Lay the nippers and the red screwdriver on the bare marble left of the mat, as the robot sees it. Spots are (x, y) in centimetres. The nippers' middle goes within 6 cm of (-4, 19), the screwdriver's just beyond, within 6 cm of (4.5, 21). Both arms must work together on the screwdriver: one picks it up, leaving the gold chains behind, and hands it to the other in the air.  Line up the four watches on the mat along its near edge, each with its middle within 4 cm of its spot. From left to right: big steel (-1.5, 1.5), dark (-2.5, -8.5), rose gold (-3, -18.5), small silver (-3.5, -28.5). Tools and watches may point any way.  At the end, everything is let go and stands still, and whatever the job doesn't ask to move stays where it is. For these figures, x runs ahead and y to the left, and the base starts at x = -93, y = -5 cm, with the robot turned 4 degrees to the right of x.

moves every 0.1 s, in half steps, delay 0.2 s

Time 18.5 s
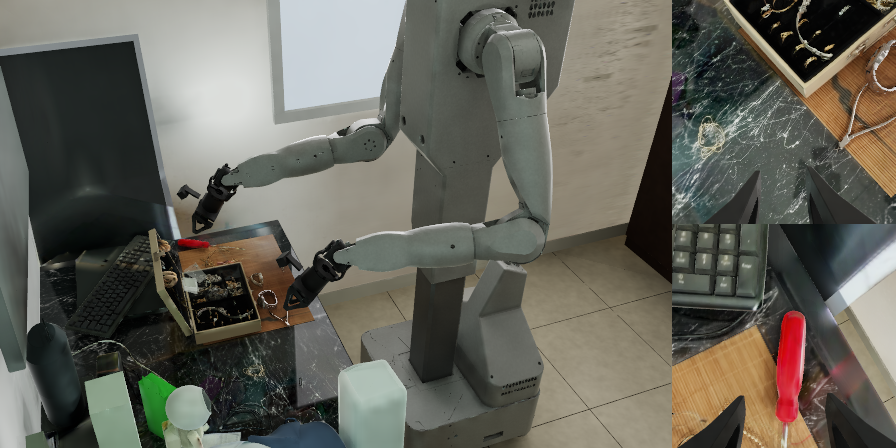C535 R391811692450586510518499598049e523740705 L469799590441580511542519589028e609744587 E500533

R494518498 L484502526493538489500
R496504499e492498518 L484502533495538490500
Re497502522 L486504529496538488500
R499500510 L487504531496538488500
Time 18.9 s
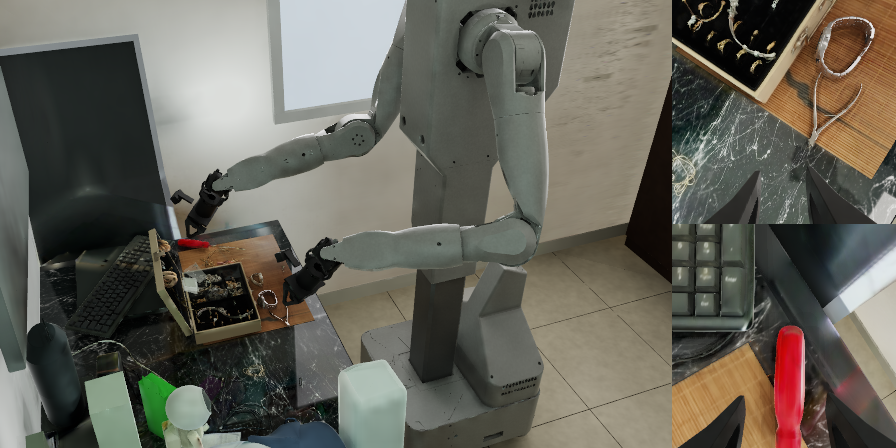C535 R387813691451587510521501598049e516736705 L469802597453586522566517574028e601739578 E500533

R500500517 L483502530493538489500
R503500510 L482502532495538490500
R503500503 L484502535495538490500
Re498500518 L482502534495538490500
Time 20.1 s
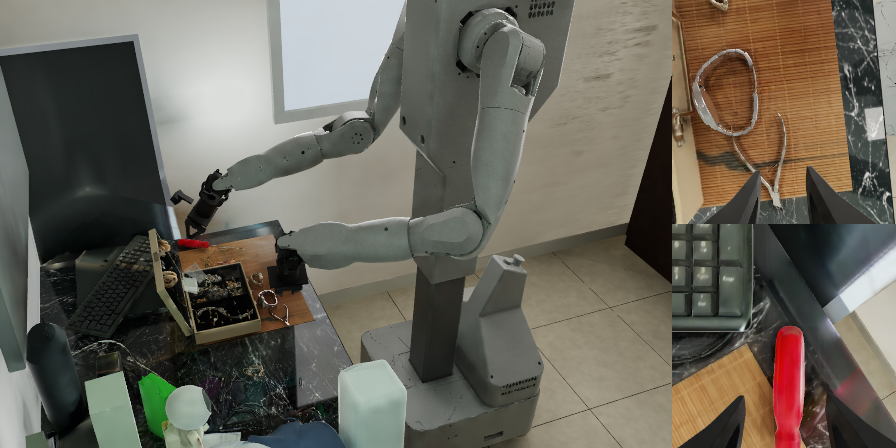C535 R388814691451587510521500598049e515737710 L467811614492594533598501520028e574732575 E500533

R498498512 L497504509
L497504509
R502498494 L496508505
R503498492 L497508503
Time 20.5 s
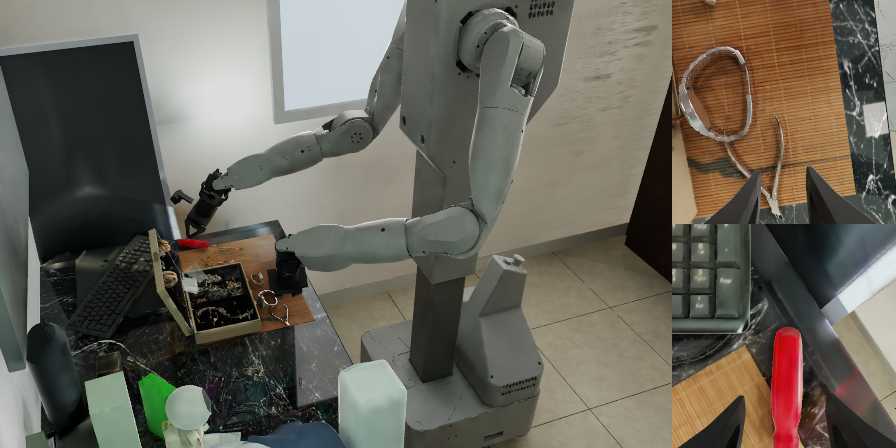C535 R387814694451586511521499598049e515737712 L467814615494594533598500517028e573733576 E500533

R501496496 L497502503
Re498498512 L498498506
Re498498512 L498496506
R498498506 L498496506
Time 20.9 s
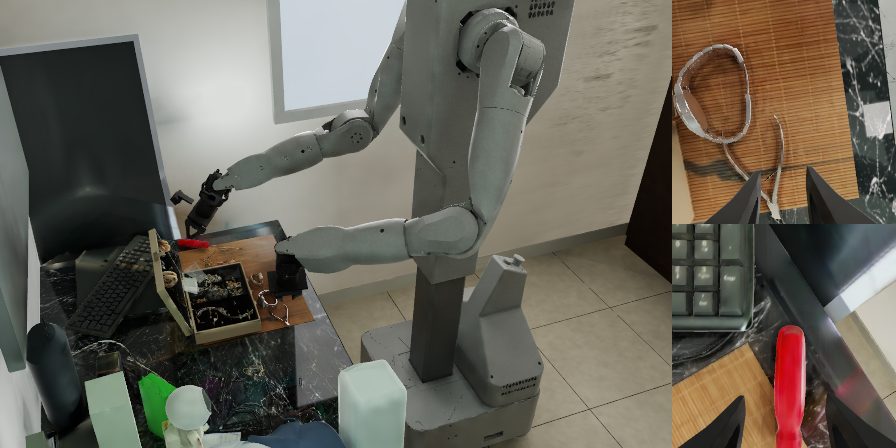C535 R388814692451587510521500598049e515737712 L467815615494594533598500518028e573733577 E500533

R497496509 L499496504
R500496500 L499496502
R501496496 L497496501
R501498496 L497496501
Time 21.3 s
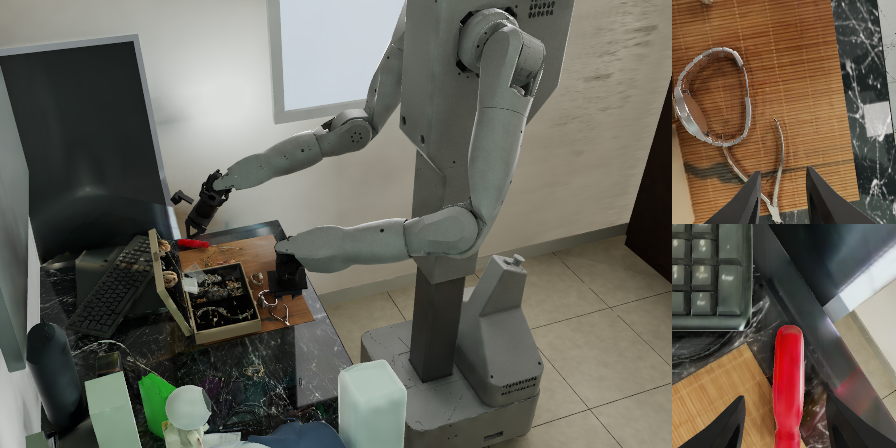C535 R387814693451586511521500598049e515737713 L467815615494594534599500517028e572733577 E500533

L497496501
hold
R498496499
R500496500
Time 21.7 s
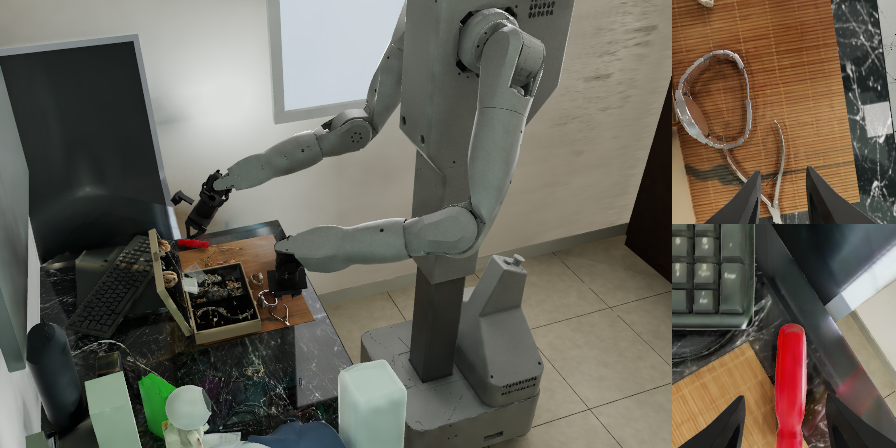C535 R387814693451586511521500598049e515737713 L467815615494594534599501517028e572733577 E500533

R498494499
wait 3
R501502503 L502504501
R501508503 L501508503
R501510503 L501510503501502498500
R501510503 L502510505
R499510502 L501510504
R499512502 L499510504
R499512502 L501512503
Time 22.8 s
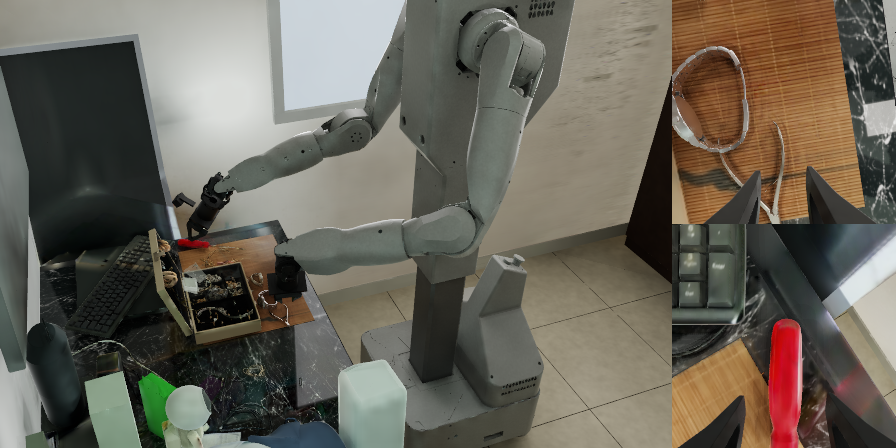C535 R388817693452587511521499598049e515737714 L467818616495594534599500516028e571734579 E500533

R497508501 L499510502
R496508499 L501508503
R496510499 L502508501
R496508499e488492509 L501508503
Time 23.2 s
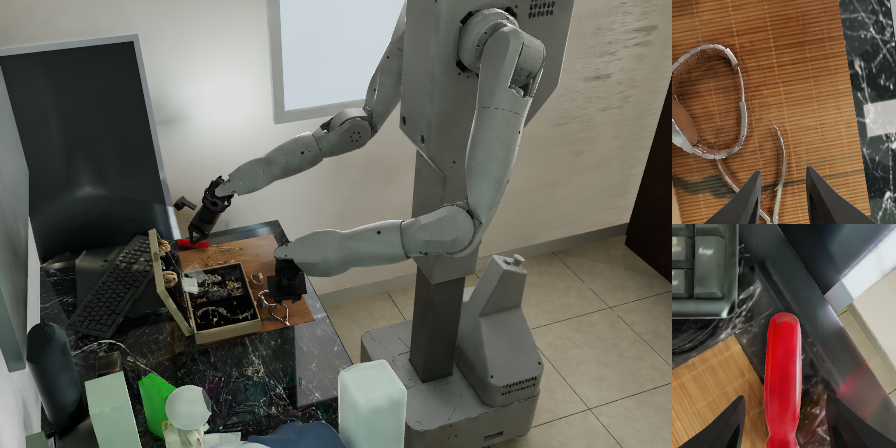C535 R389821694452587511522499598049e514737714 L467820616495594534599500516028e571734580 E500533

R497508501e488492509 L502510501
R495508507 L503510503
R495510507 L503510503
R497506501 L501508503
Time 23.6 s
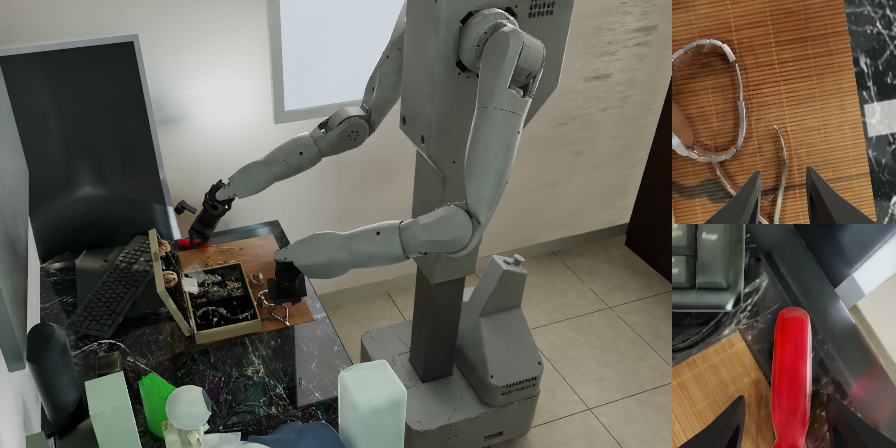C535 R389823693452587511521499598049e512736715 L467822615494594534599500516028e570734581 E500533

R496504499 L501510503
R496506499 L501512503
R496506499 L503512503
R498502499 L503512503
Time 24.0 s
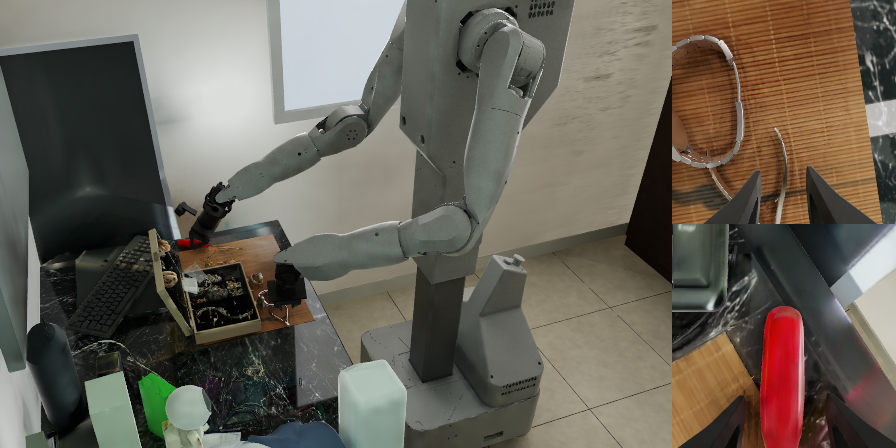C535 R389826694452587511522499598049e511735714 L466825616494594534599500516028e570735582 E500533

R497500497 L504512501
R497500497 L502512501
R500500500 L500500500
R500500500 L500500500
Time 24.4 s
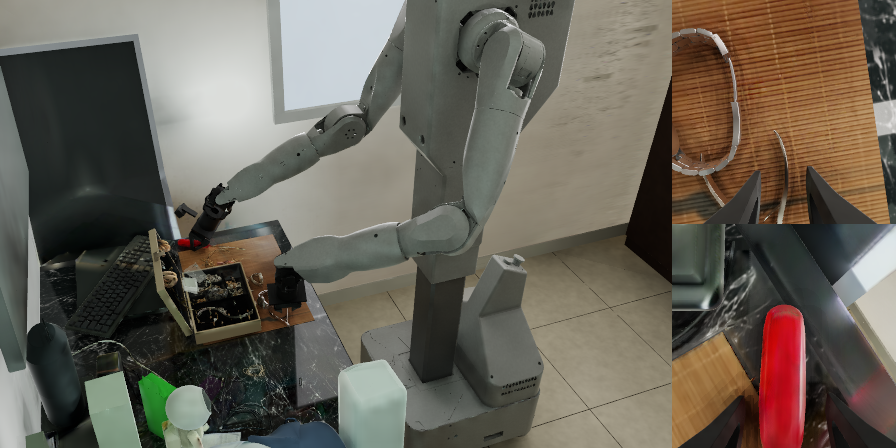C535 R388827694452587511521499598049e510735714 L466827615494594534599500516028e569735583 E500533

hold
R496496499
hold
hold
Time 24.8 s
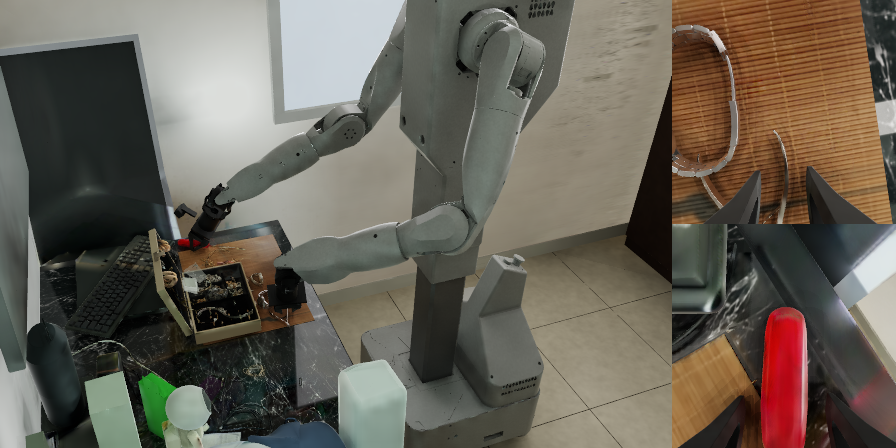C535 R388827694452587511521499598049e510734714 L466827615495594534599500516028e569735583 E500533

L502502501
L500502500
L499508502
L499512502
L500500500500500500500
hold
L500500500
L503498499
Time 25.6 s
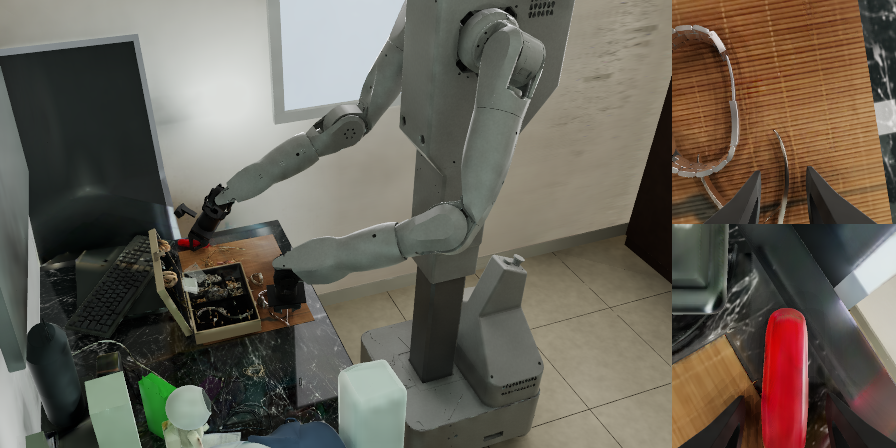C535 R388827694451587511521499598049e510734714 L466827615496594535599499515028e568735583 E500533

L503496499
L503498499
L506498502
L504498501
L504498499
R503498499 L506496502
R503498499 L506494506
R501496498500500500460 L504494506501500498472
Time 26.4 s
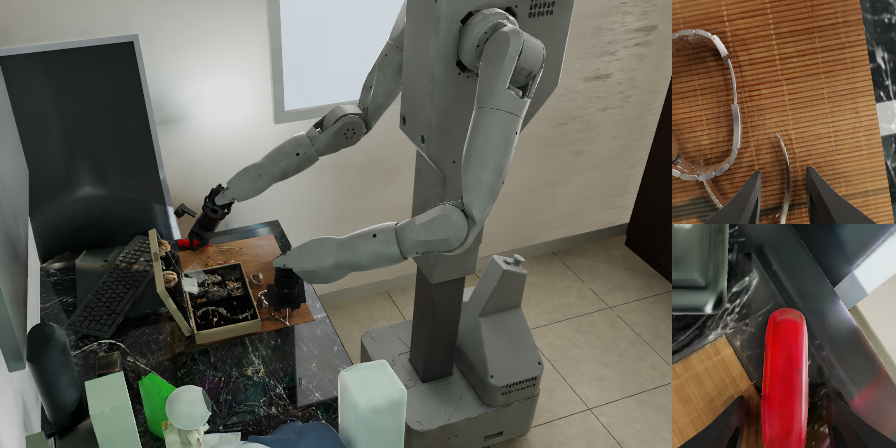C535 R388827694451587511521499598049e510734714 L466827616495594535599500515028e569735583 E500533

R499494497500500500460 L502496501501500498472
R499494497500500500465 L501498498500500500485
R501496498500500500477
R500496500500500500477
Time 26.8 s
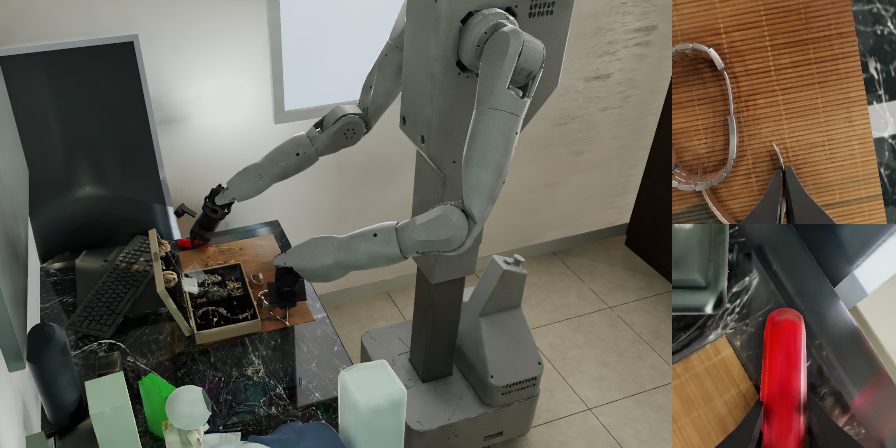C535 R388827694451587511521499598024e510734714 L466827617495594535599500515003e569735583 E500533

R500496500500500500477
R498480499 L505496493
R501466498 L509494486
R498442499 L515480476
R502430501 L519464471
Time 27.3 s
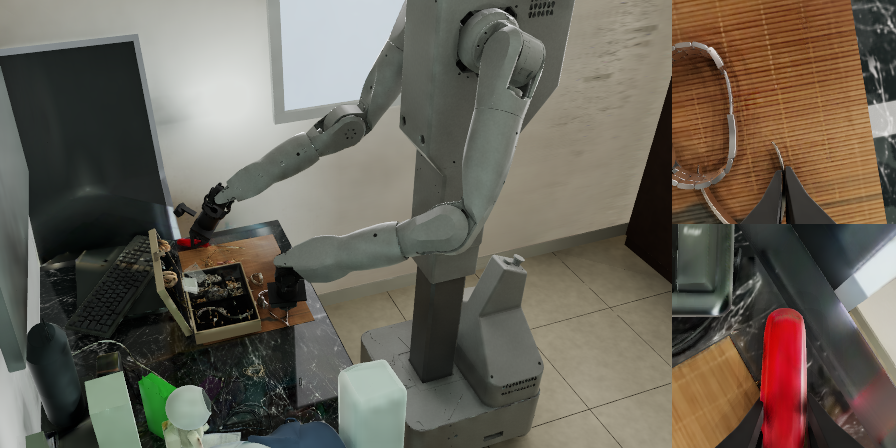C535 R387823693451586511521499598024e511735714 L467827616495594535599500515002e570735582 E500533

R501444498 L512454477
R501466496 L506456483
R505484498 L503462492
R503486499 L501468496
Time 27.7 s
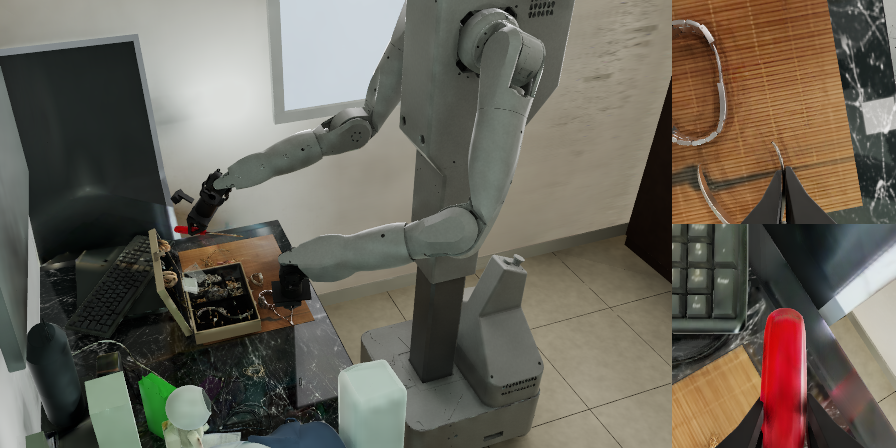C535 R387813694451586511521499598024e515738716 L470820612496594534599499515002e574734578 E500533

R503488499 L501474496
R501490498 L501482498
R501494498 L500484500
Re497498509 L501482498
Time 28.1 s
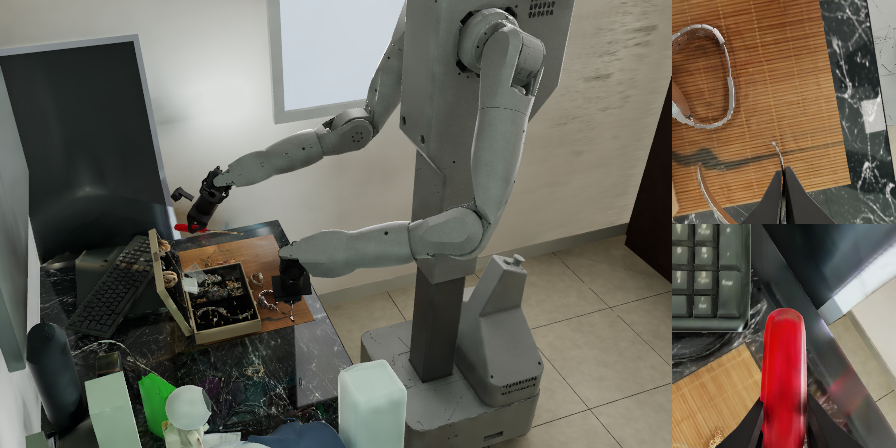C535 R387811694451586511521499598024e516738716 L470816612495594534599500514002e575733575 E500533

Re496498511 L501480498
R499496504 L499480497
R498496506 L498482499
R499496502 L499488497
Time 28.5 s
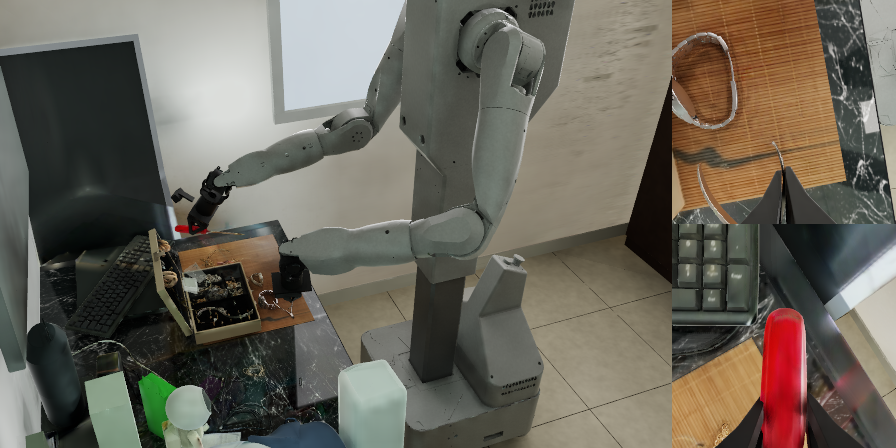C535 R388811692451587510521500598024e516739716 L471813612495594534599500514002e575732574 E500533

L498492499
L498494499
L498494499
L498494499
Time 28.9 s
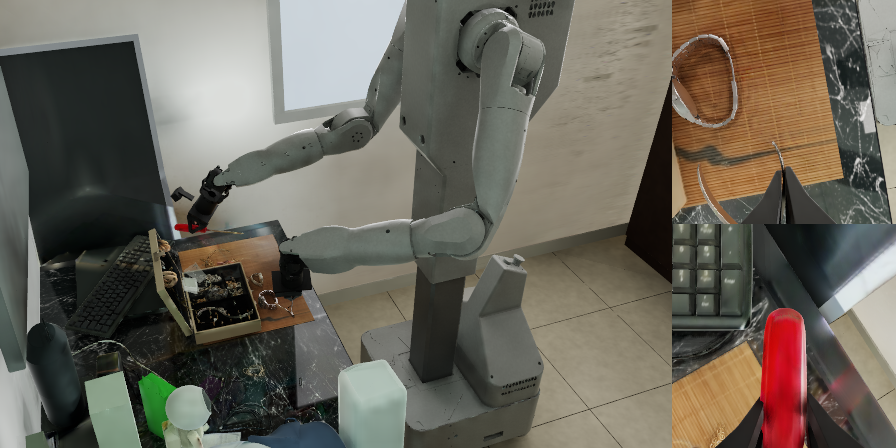C535 R388811693451587511521500598024e516739717 L471813612496594534599500514002e576732574 E500533

L500494500
L500496500
hold
hold
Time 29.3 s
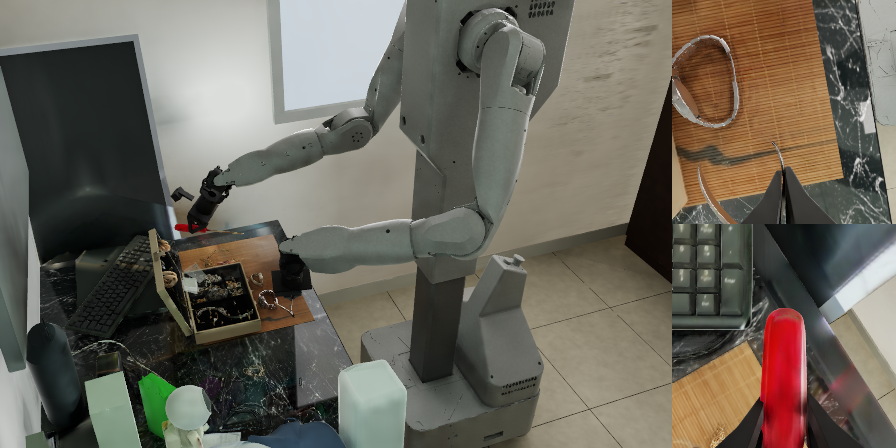C535 R388811693451587511521500598024e516739717 L471812612495594534599500515002e576732573 E500533

hold
L508498490
L516498478
L534498457500498500498
L550500443500496500498
L548504449
L548508449498498499498
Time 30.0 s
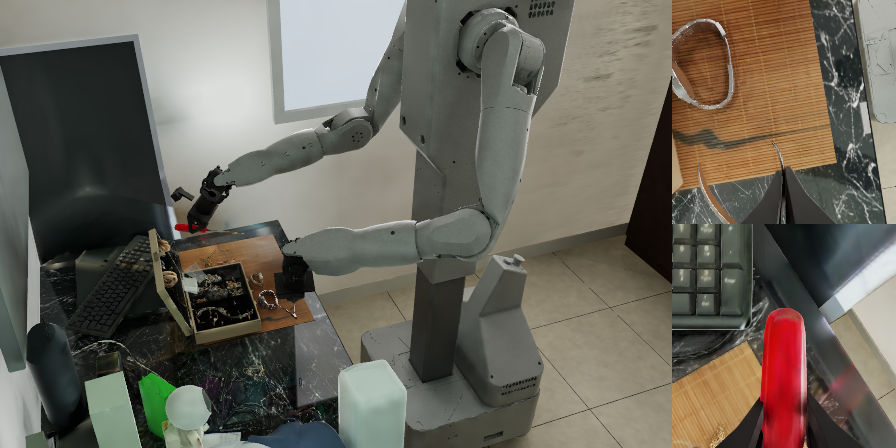C535 R388811693451587511521500598024e516739717 L475811606495594535599499516002e580731570 E500533

L546508448498498499498
L548506447500496500498
L537506462
L537522462
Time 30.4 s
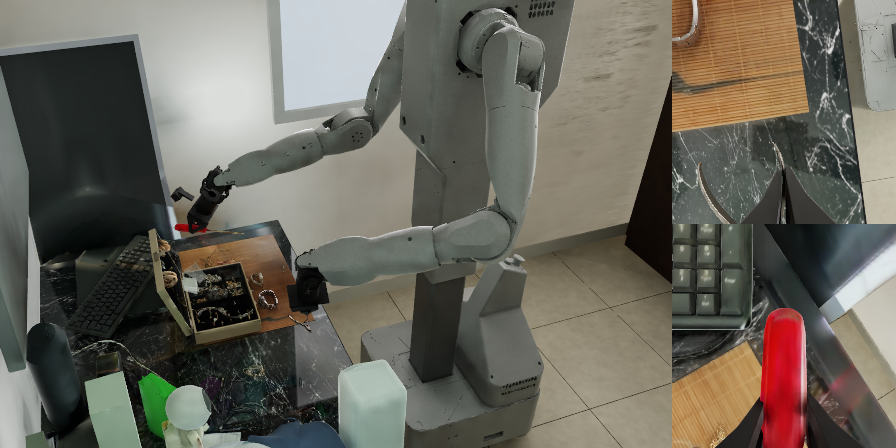C535 R388811693451587511521500598024e516739717 L483813596494594534598499519002e589728565 E500533

L534532463499498502498
L531532466
L531526479
L520524486
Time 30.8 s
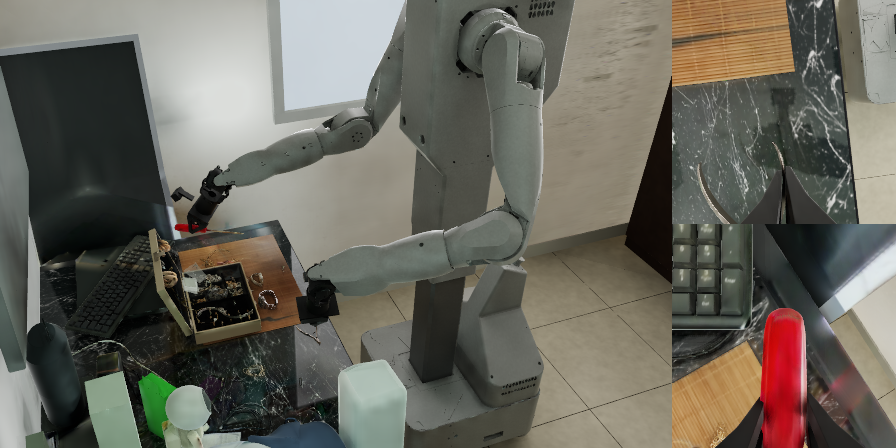C535 R388811693451587511521500598024e516739717 L489817588492594534598500521002e594727562 E500533

L510524491
L506524494
L506520496
L504518499
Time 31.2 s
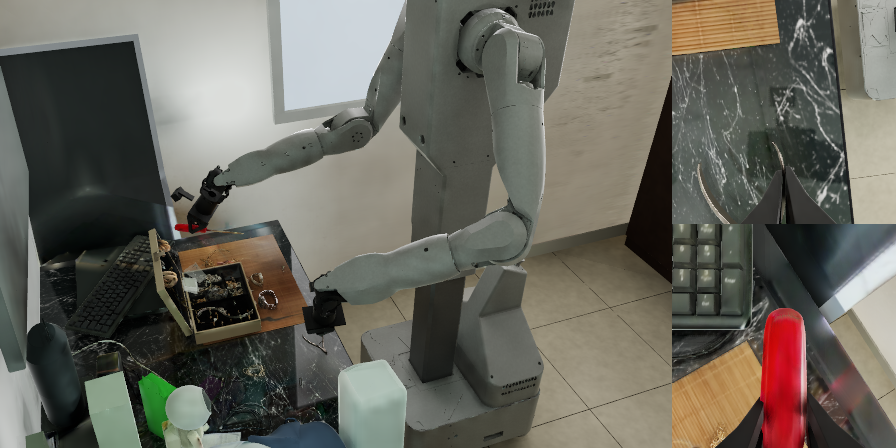C535 R388811693451587511521500598024e516739717 L492821584493594533598500521002e595728563 E500533

L506516502
L505510504
L503512503
L501514504
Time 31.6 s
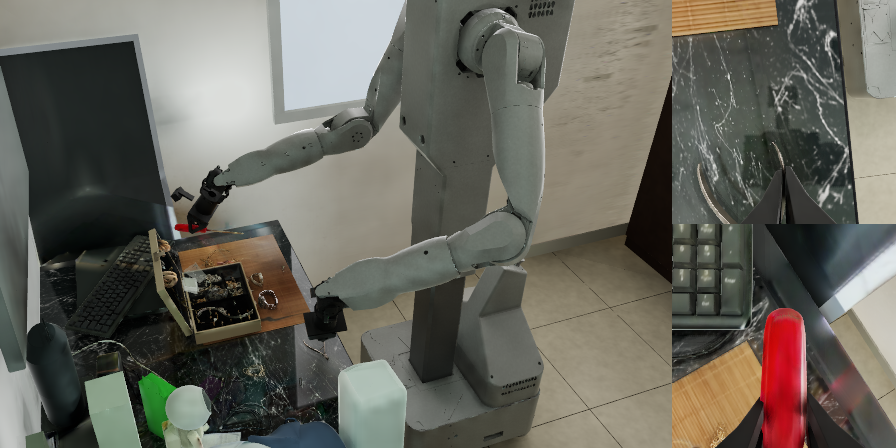C535 R388811693451587511521500598024e516739717 L493824583493594533598500522002e595728563 E500533

L501514504
L500506506500500500523
L498500506500500500523
L499500504500500500519
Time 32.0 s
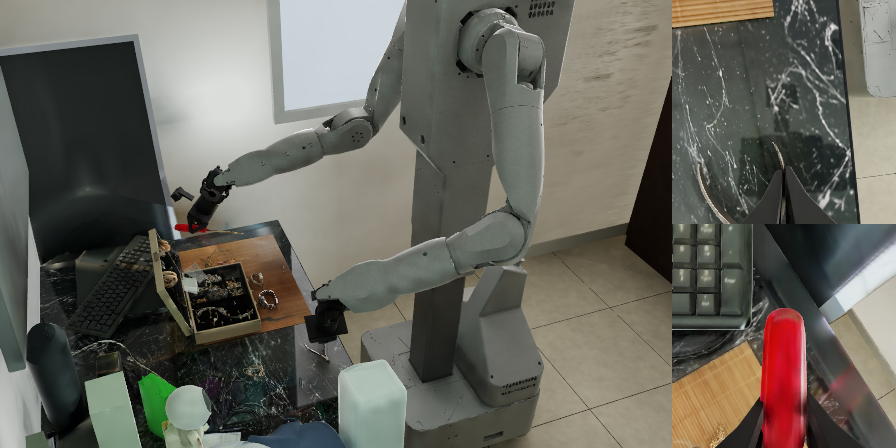C535 R388811693451587511521500598024e516739717 L493826584493594534598500522006e595729564 E500533

hold
hold
hold
hold
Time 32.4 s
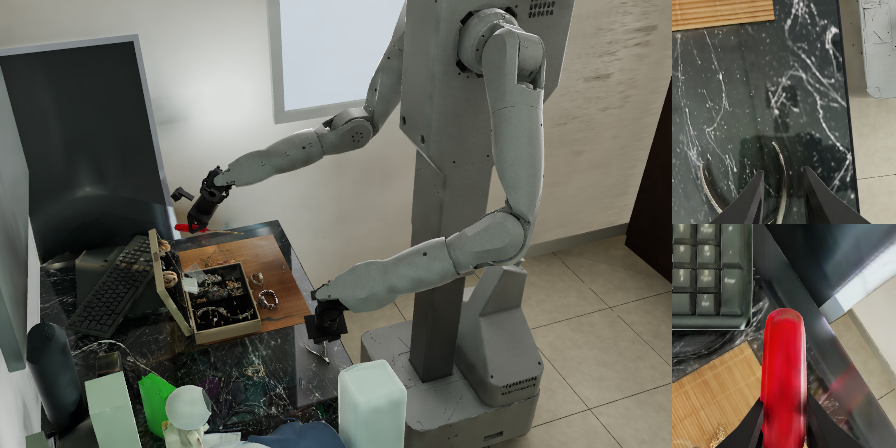C535 R388811693451587511521500598024e516739717 L493826584493594534598499522024e595729564 E500533

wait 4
R503486497496498501490 L500486500
R509474493490494503490 L500474500
R522452485481488506490 L496454501504498499500
R534440480474484508490 L495442502507494498500
R546450472471482509490 L488438498511488498531
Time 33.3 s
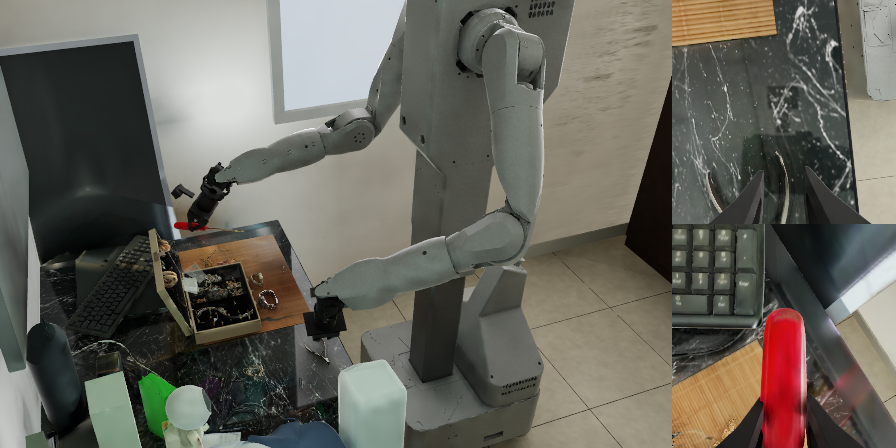C535 R389805690449586503517507598024e520741720 L492823587493593535598499521024e595728564 E500533

R549464462472480507490e555526555 L484442503515484495531
R540482470480486503490e534516548 L489460507512488496519
R538488469481486506490 L486470510515488495500
R539488461478486507490 L480470516521482495500
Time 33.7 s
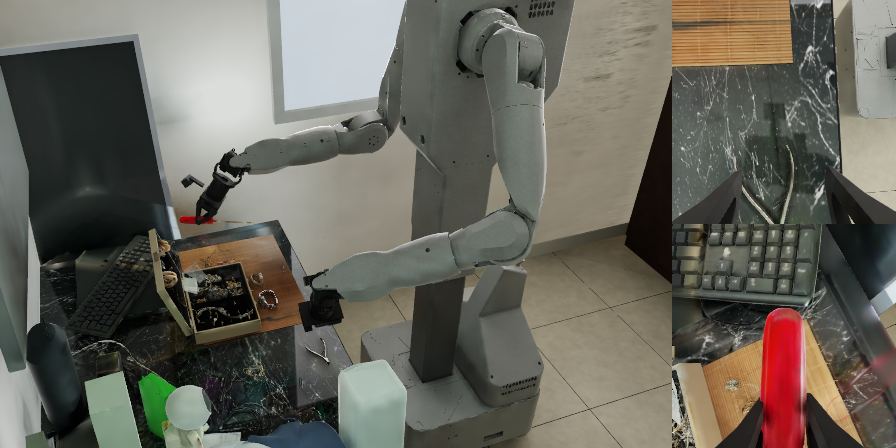C535 R399798682446581478503528596024e531747728 L488812586491590543595495531054e595727562 E500533

R537484456478486507490 L480474514519482494500
R543490451479486505490 L476472515518482496500
R547490444476486507490e529506538 L477472517524482493500
R542490453478488507490e521504541 L480476516522484493500
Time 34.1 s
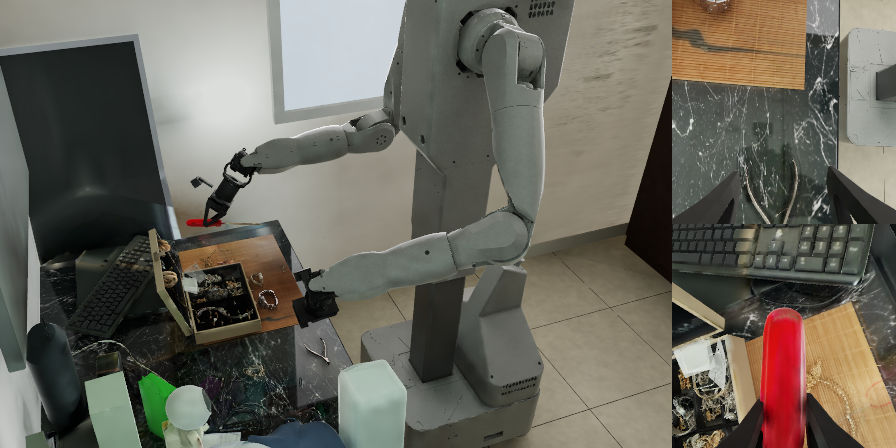C535 R404795674444574463493540591024e536749733 L485807588489585552591488540054e594728564 E500533

R539490461480486508490 L478476515519482494500
R537486462478486507490 L475470517522480493500
R538488458479486505490 L478472515521482495500
R543488449476486507490 L480476516521484495500
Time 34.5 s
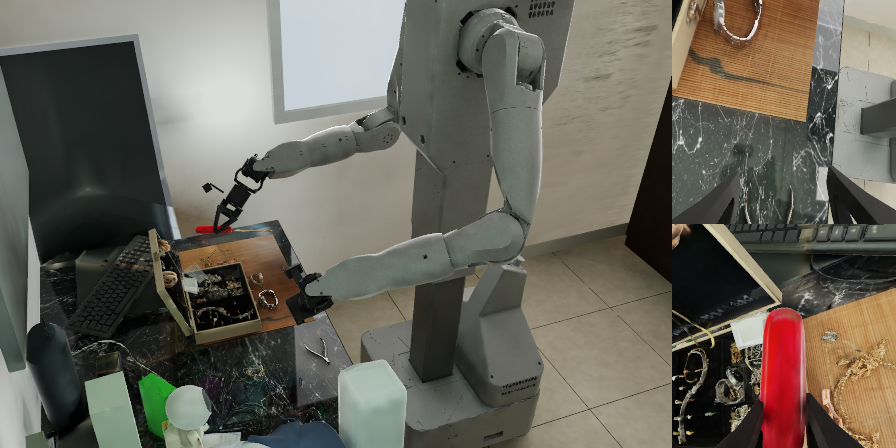C535 R412793664445564447482553583024e541750739 L480802591485577562584477549054e592730566 E500533

R547488444476484508490 L479474518522482493500
R543490451479486505490 L480476516520482492500
R541490457479486505490 L479474518521482495500
R541484451476486508490 L476472519524482493500
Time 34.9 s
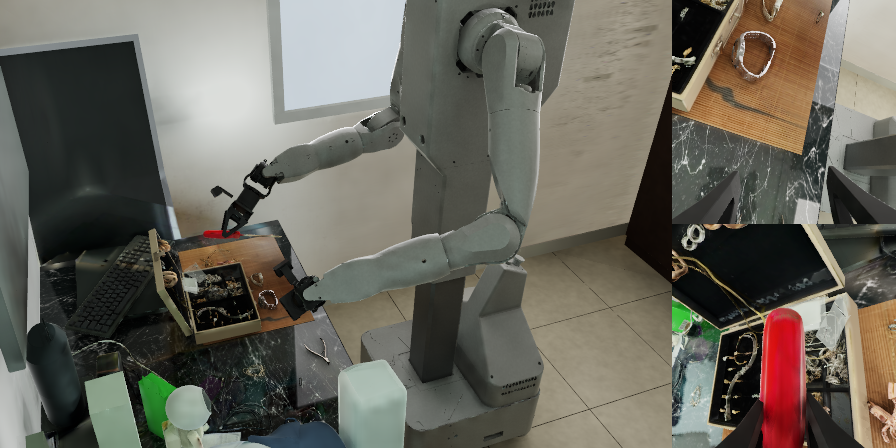C535 R422791653449552432471564571024e544751741 L475797594480568570577467555054e590732569 E500533

R537488456479488505490 L481476517521484495500
R540492453479486505490 L479476518521484495500
R542488447475486506490 L477472517524480493500
R540492453479486505490 L478474515520482492500
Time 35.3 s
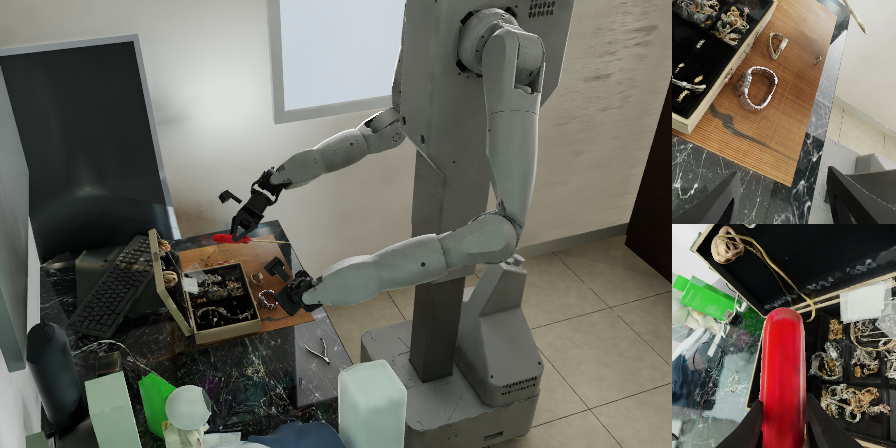C535 R429787644454537420461573556024e547752742 L470792596473558576569456558054e589735573 E500533

R543494451479486505490 L479476518519484494500
R542488447476486507490 L477472517523482495500
R537490454479488505490 L480474516521482495500
R541488449479486505490 L478476520522482493500
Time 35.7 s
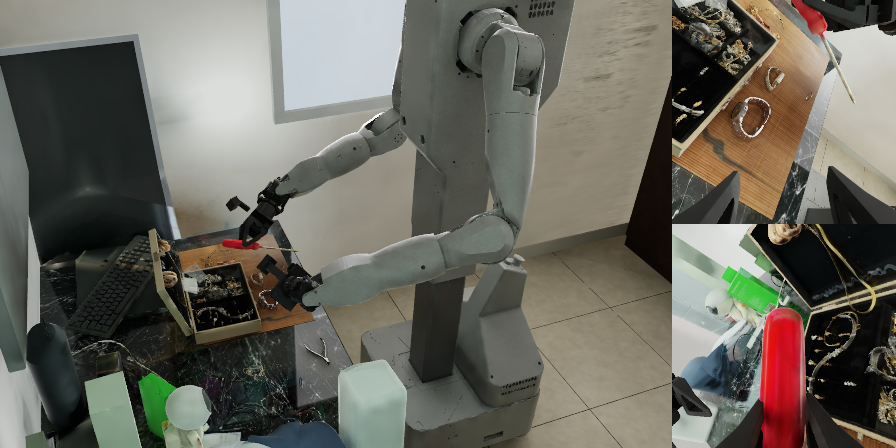C535 R437786634461521410452579539024e548752741 L465786599465548580559445559054e588737578 E500533

R543484445475484506490 L474470520526480492500
R529486455481488506490 L478474520521484495500
R518488466488492504490 L478474522521482495500
R516486474488494504490 L471466522526478492500
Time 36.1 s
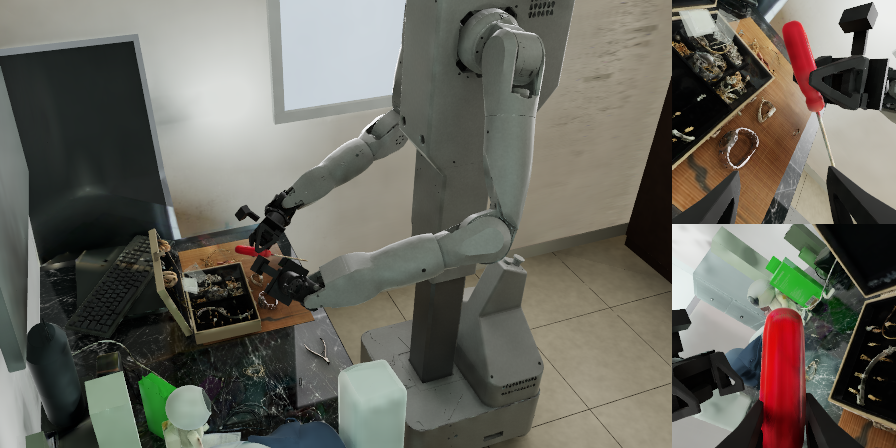C535 R447785624470507405447581523024e548752738 L460781601456537581549434557054e587741584 E500533

R505490485492496504490 L481474517521484495500
R500496494 L482482528516490497500
R499494497 L479484524514488496500e498504518
R499494497 L478482520516488497500e499504515
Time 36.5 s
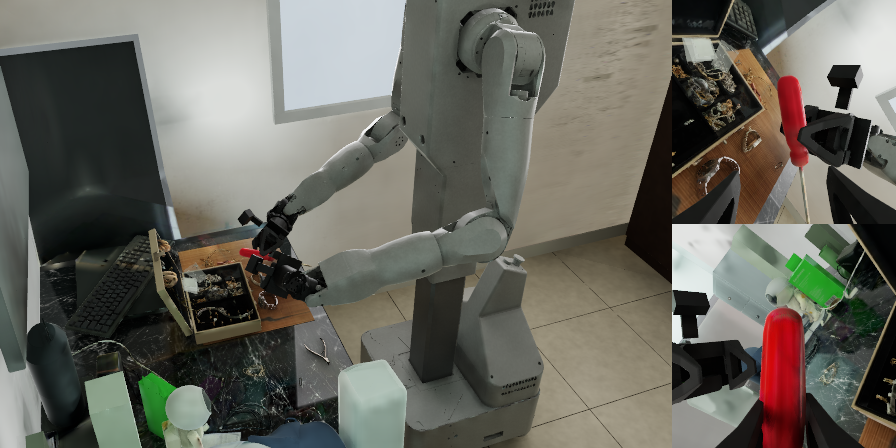C535 R448784621472502404445581518024e547752736 L454777605446529579538424553054e586744591 E500533

R498496499 L485486520511494498500
R498496499 L486492514507496498500
R498494499 L486492514506496500500
R498496499 L489492513504496499500
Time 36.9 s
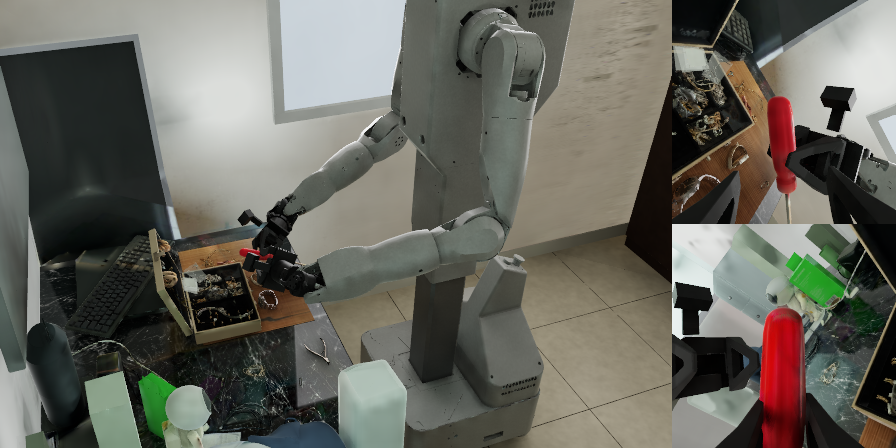C535 R448784621472502404444581517024e547752735 L451775608443524579535421550054e586745594 E500533

L492494510e501494490
L493496508e502490482
L495498507
L491494495
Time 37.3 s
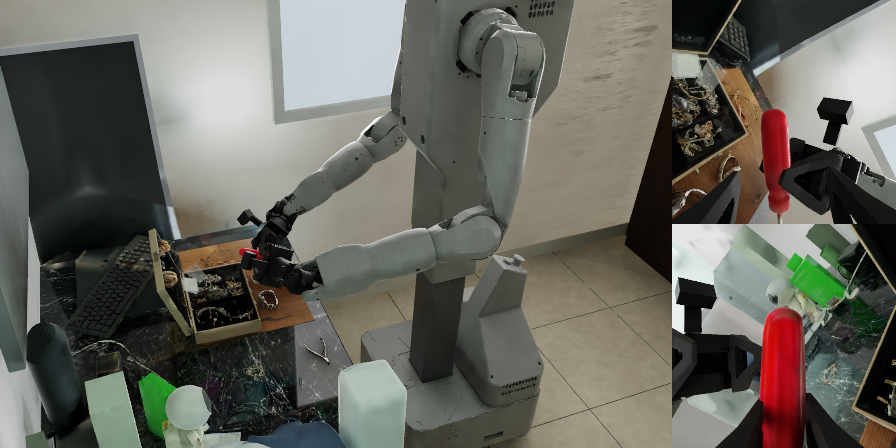C535 R448783621472502404444581517024e547752735 L450775613443522579533418547054e585746596 E500533

L492490493
L495492496e500492489
L498494495
L500494494
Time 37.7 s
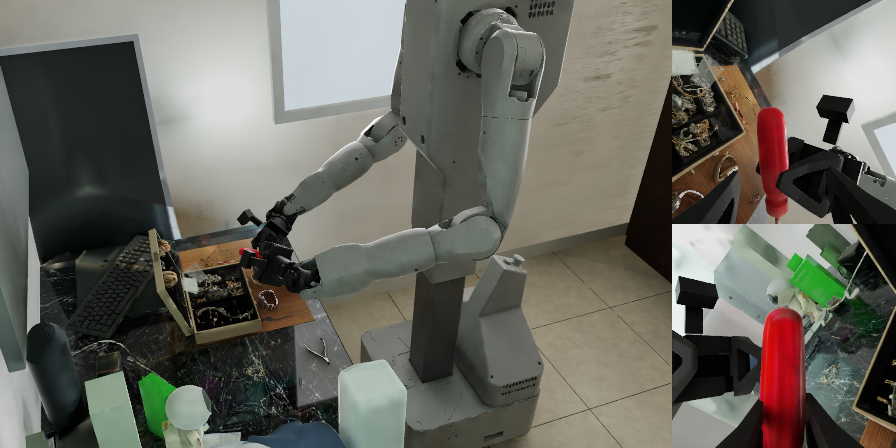C535 R448783621472501404444581517024e547752735 L449775613442523578533419548054e584745594 E500533

L500494494
L499494496
L499496496
L499496497
L499496497
L500496500
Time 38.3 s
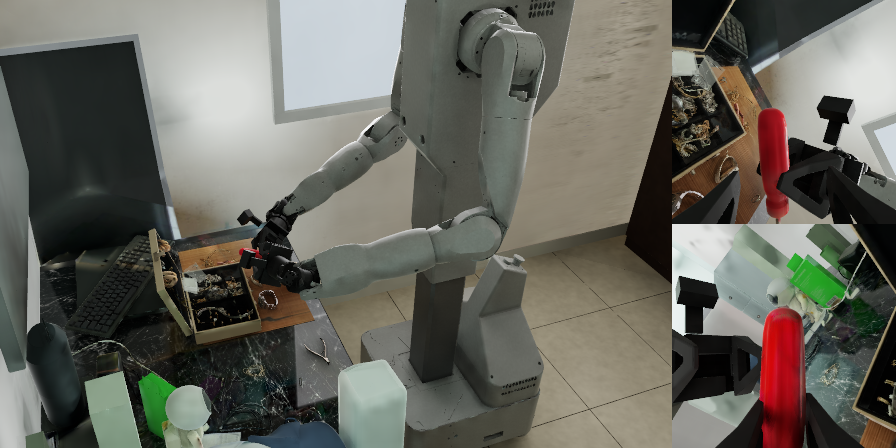C535 R448783621472501404444581517024e547752735 L449775612442523578533419548054e584745593 E500533

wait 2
L494502506503500499500
L485506514
L472508524
L468506536
L472504537e478494503
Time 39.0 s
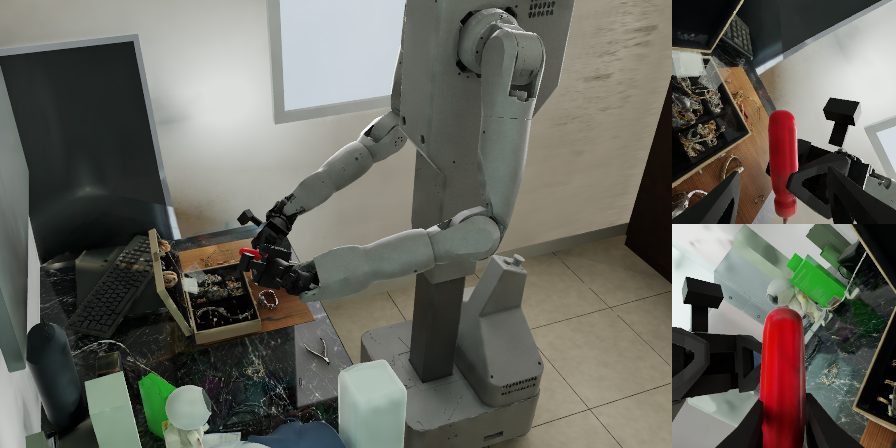C535 R448783621472501404444581517024e547752735 L447777611441523578532418548054e582744594 E500533

L477502528e482492496
L481502517
L482502502
L484502509
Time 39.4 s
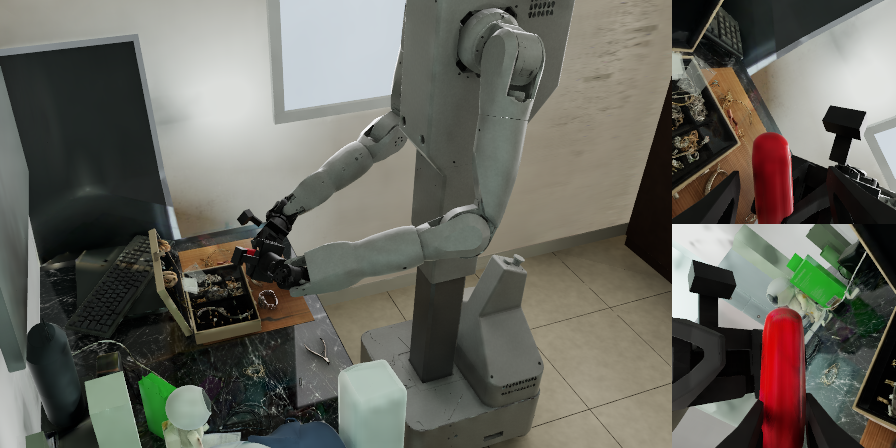C535 R448783621472501404444581517024e547752735 L442778620443522579533418547054e578744595 E500533

L487502512
L489500513e494492494
L490500516e495492490
L492498512
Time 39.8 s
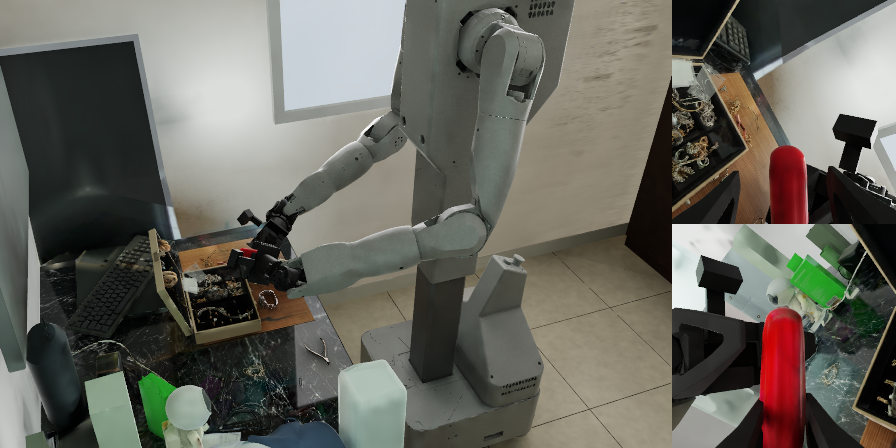C535 R448783621472501404444581517024e547752735 L440779622442522579533418547054e576743595 E500533

L493498502
L494498498501498498460
L497498503501498498460
L499498502500500500460
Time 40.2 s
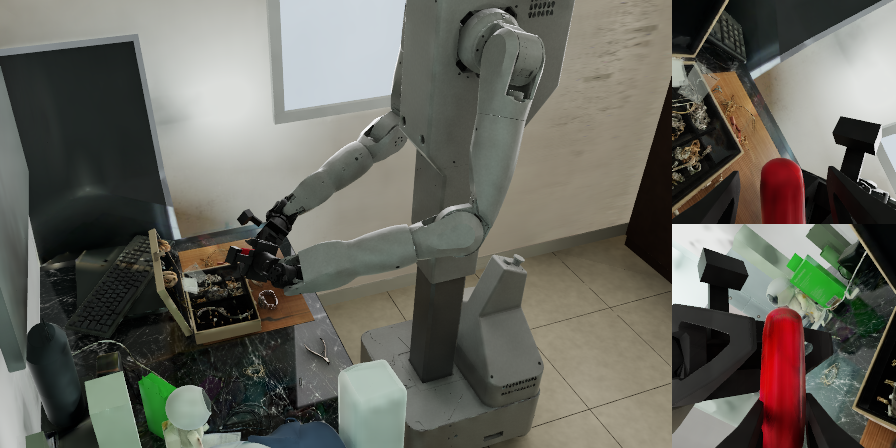C535 R448783621472501404444581517024e547752735 L439779622442522579533418547041e575743595 E500533

L499496502502500501476
L500498500500500500477
L501498503500500500477
hold
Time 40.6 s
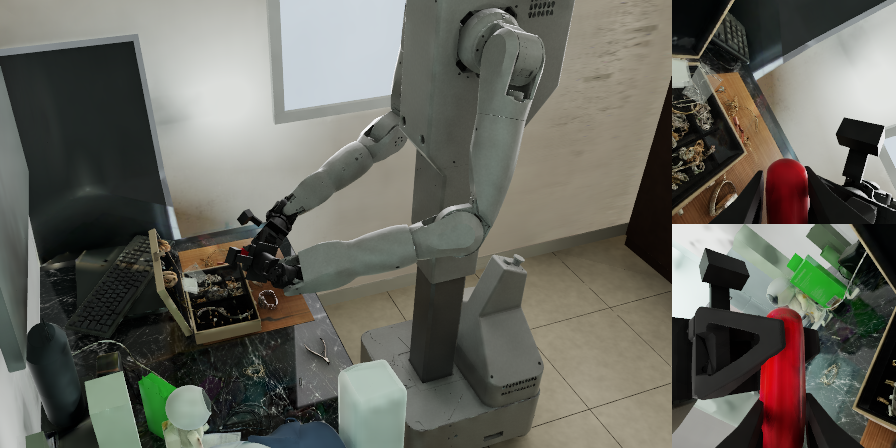C535 R448783621472501404444581517024e547752735 L439780622442523578532418548025e575743595 E500533

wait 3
R500498500501500498527
R500498500501500498527
R503498499500500500524
R503498499500500500506
hold
hold
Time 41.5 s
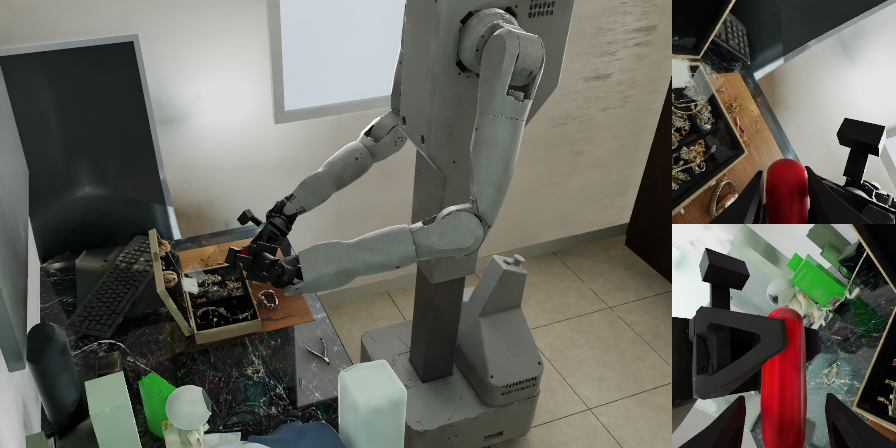C535 R448783621473501404444581517049e547752735 L439780622442523578532418548025e575743595 E500533

hold
R504498514 L505496493
R508498526 L509496486498502499490
R510500544503498503471 L516500478492506499490
R514512564508494503471 L523504470484510498490
R510518561516488510484 L525514460475514498490
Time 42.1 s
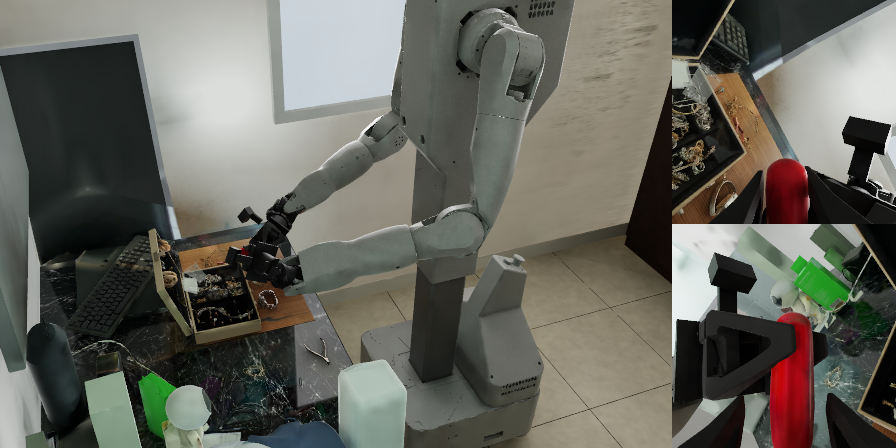C535 R449781623473501404443581516038e547752739 L440779621443523579533419548025e575742593 E500533

R503518552522484516500 L522512457470518500490e497462429
R498520535526478517500 L515510458466520501490e489456428
R492510523527476520500 L512510453464520500490
R483508519526476522500 L510510453462520499490
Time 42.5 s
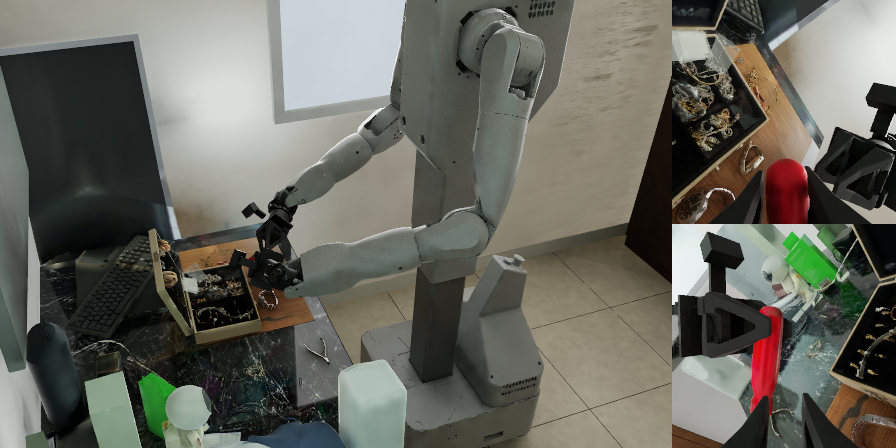C535 R452788633483512402435574520021e544750748 L446786616454540579538428558025e576738583 E500533

R484510522526476522500 L510510459464520500490
R485514524529476521500 L513514462466520501490
R485516524529476521500 L513516464466522501490
R483516524526476522500 L513516464464522500490
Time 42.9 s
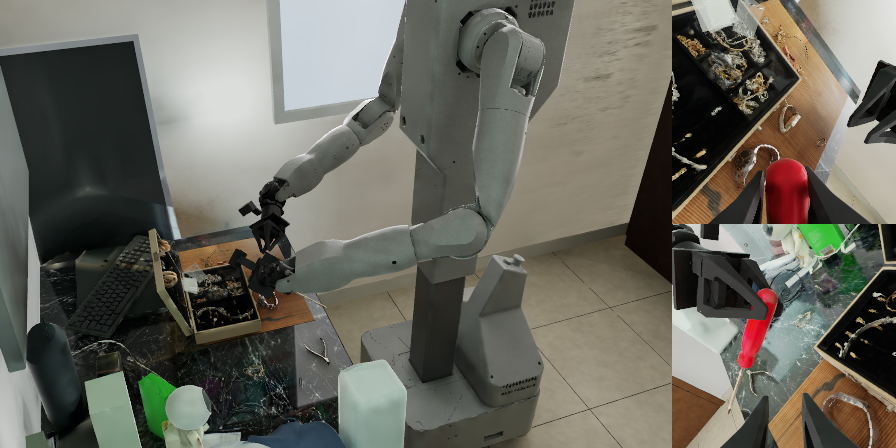C535 R451790636497528404422559520021e534746754 L449790608465560572547444569025e573731574 E500533

R484514522526476522500 L509512461464520500490
R483514524529476521500 L511510462466520501490
R483514524529476521500 L511512462466522501490
R480512521526478522500 L511512462464522500490
